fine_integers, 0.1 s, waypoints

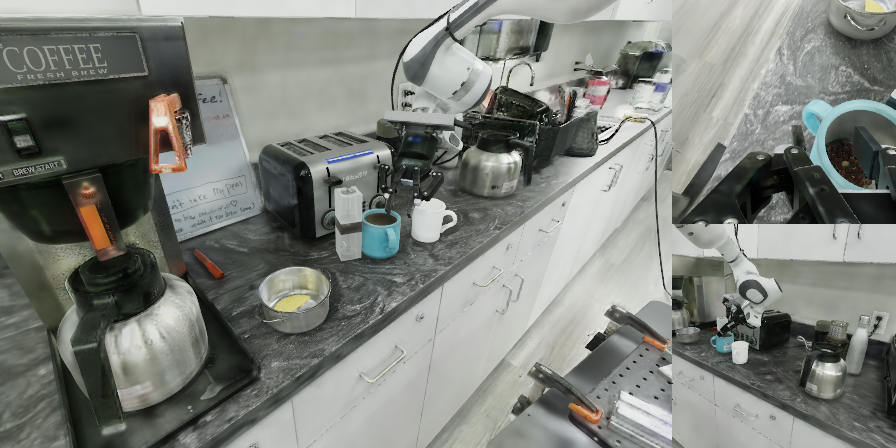R 520 196 109, -38 63 -68, 86 50 -1, 42. Camera 49 631 428, 75 -45 -49, -52 -85 -2
52033,19625,10887,-11910,-20582,-5013,4184

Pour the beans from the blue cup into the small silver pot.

51390,20489,8687,-11953,-20798,-5059,4201
